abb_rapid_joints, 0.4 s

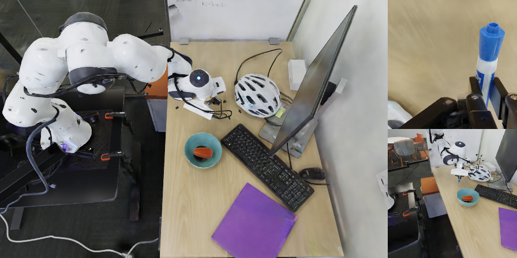R joints -15 40 24 -117 8 167 -63, 635 134 69, 20 30 -93, -83 56 0, 16. Camera 497 -539 1104, 4 45 -89, 100 -8 0
MoveAbsJ [-15.3,39.9,24.4,-117.2,8.3,167.0,-62.7], vmax, fine, tool0;
g_MoveTo 15.7;

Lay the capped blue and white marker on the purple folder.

MoveAbsJ [-19.1,28.6,21.9,-120.0,9.5,158.8,-55.3], vmax, fine, tool0;
g_MoveTo 0.2;
